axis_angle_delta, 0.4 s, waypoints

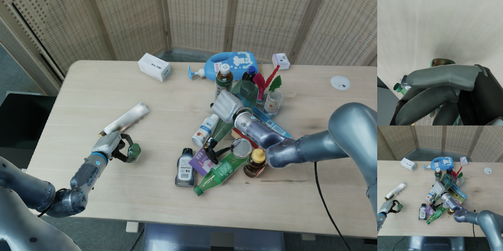R 515 -27 100, 11 -6 -99, 53 85 0, 91, tips -49 70 129, -58 149 131, -60 81 85, -70 68 75, -75 71 47. L 360 298 62, 7 -63 -78, 95 28 -14, 39, tips -11 90 120, 4 126 139, 8 93 80, 28 73 79, 49 83 86. Camera 26 26 850, 50 10 -86, 9 -99 -6

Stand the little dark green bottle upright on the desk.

right position: -0.1 -0.1 -0.1; gripper: 9.9
left position: -0.1 0.4 -0.6; rotation: -0.91 -0.42 0.01 16.6; gripper: 2.0; thumb: 0.0 0.0 0.1; index: 0.0 0.0 0.0
